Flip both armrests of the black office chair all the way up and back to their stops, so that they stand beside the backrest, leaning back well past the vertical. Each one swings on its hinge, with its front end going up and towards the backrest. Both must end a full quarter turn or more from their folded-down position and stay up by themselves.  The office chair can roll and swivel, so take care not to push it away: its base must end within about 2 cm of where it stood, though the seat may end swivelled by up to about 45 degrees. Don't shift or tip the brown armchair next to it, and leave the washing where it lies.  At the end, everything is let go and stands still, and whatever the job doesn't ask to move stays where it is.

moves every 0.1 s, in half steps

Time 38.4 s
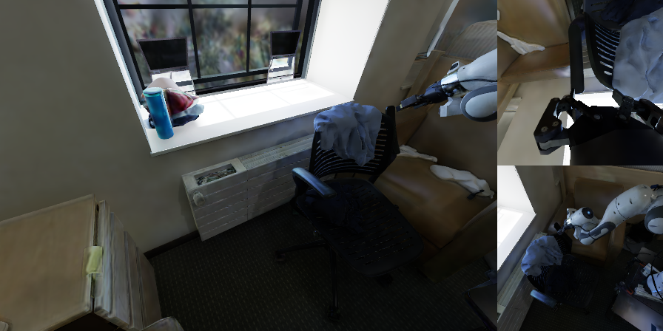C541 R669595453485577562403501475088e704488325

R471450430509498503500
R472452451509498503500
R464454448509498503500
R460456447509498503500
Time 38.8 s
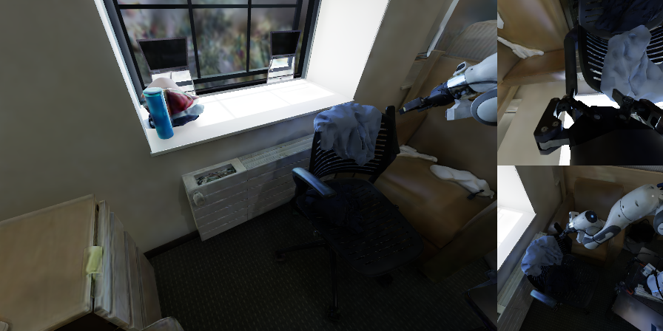C541 R665594443485578561403501475088e700482318

R454458439510496504500
R460460455510496504500
R455462454510496504500
R453464454510498504500
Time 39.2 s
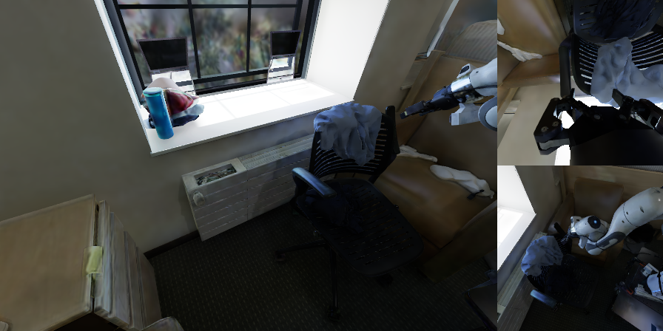C541 R660593433485579560403501474088e695478312

R444466446510496504500
R450466463510496504500
R446468461510496504500
R444468460510496504500
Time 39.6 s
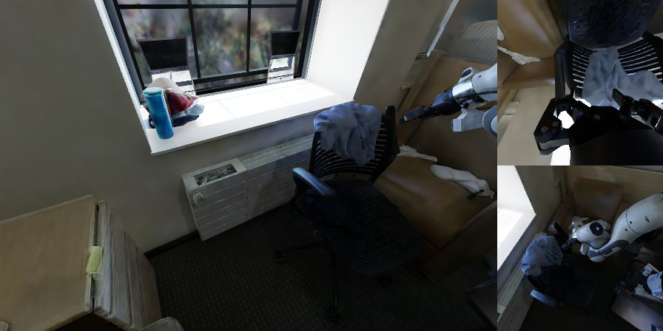C541 R653594423485579559403501474088e688475305

R436470452510496504500
R443470467510494504500
R439472466510494504500
R439474466510494504500
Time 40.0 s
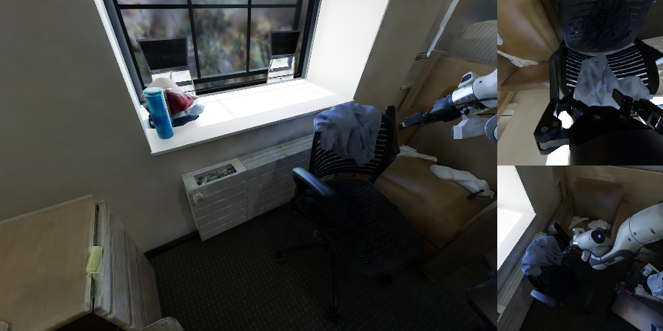C541 R646595413485580558403501474088e683474299

R433474457510494504500
R439472471510494504500
R434474470511494505500
R432476467511494505500
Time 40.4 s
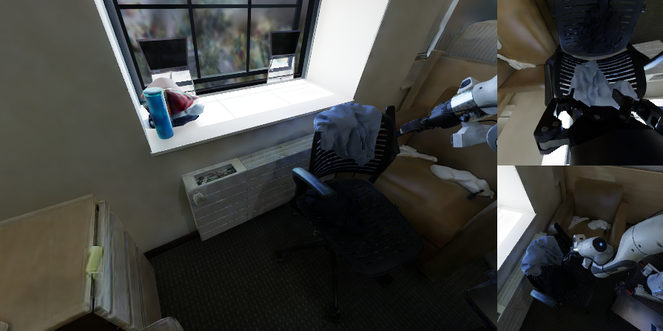C541 R639596404485581557404501473088e678473292

R424480460510494504500
R435478476510494504500
R429482476510494504500
R427486477510496504500
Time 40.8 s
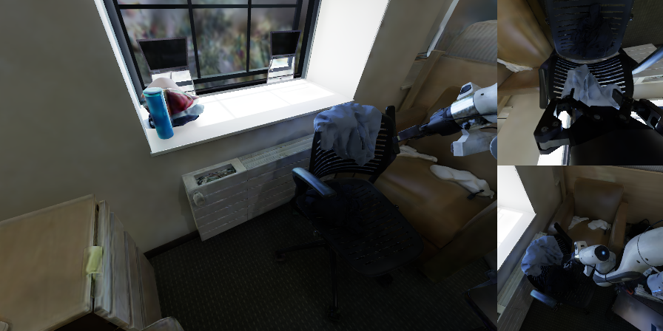C541 R633597396484581556404500473088e674473287

R420492470510496504500
R430490483510494501500
R426494481510494501500
R422496480510494501500
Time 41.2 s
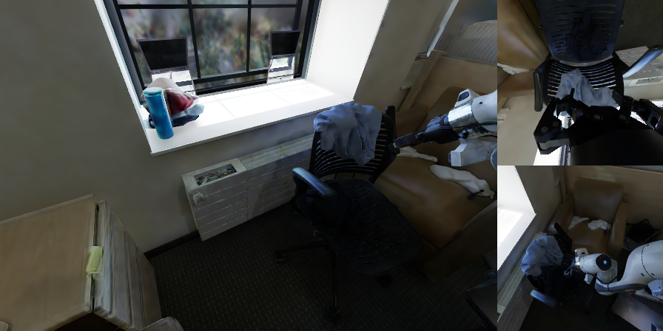C541 R625599387484581556404500472088e670474280

R415500473508496500500
R425496486508496500500
R419498483510494501500
R413500483510494501500
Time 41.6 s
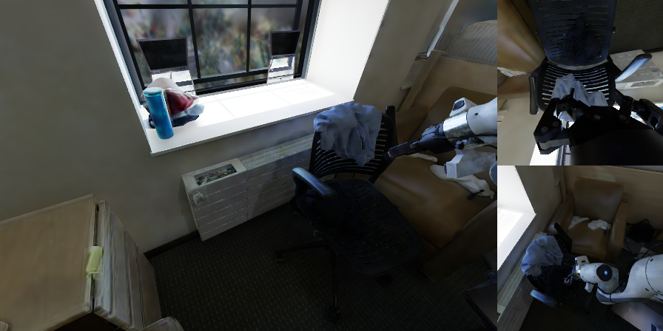C541 R618601380484582555404500472088e666476275

R405502478510494501500
R415498490510494501500
R408500489510494501500
R404504487509494503500
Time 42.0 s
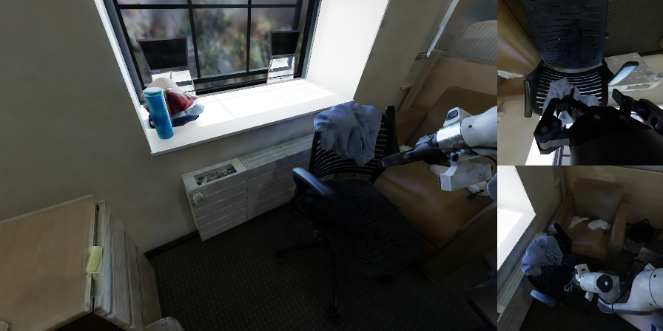C541 R610605372484582554404500471088e661479268

R395506482507494501500
R408502492509494503500
R402506489509494503500
R399512486509494503500
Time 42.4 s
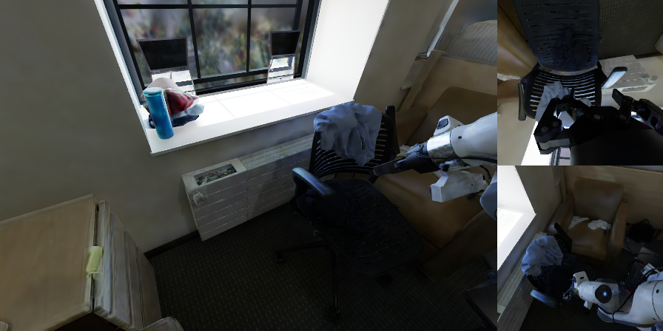C541 R602608366484583553404500471088e657483263

R389518479507494501500
R402512489509494503500
R397520489509494503500
R394528489509494503500
